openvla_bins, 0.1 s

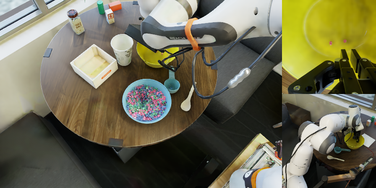R 73 -213 802, 15 28 95, -77 -57 30, 12. Camera 666, 0 -46 -89

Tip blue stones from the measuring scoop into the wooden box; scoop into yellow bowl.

136 136 116 114 115 128 70
